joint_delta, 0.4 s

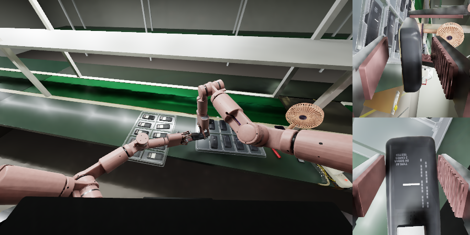R joints -31 114 120 -39 -39 91 87, 523 -161 141, 2 -17 -99, -95 -31 3, 47. L joints -106 -115 114 -64 -62 26 -16, 504 -108 142, 35 -90 -25, 10 -23 97, 39. Torso joints 135. Base. Camera 63 -2 761, 70 2 -71, 2 -100 -1

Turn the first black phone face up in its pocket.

R500500500500500500500493 L492502497511477505522484 B500500500
